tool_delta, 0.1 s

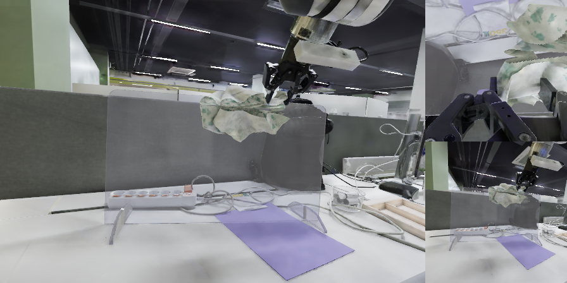R 179 -57 599, -15 79 59, -98 -4 -19, 53. Camera 341, 1 12 99, 100 -6 0

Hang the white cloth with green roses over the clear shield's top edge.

R460499456507494513460
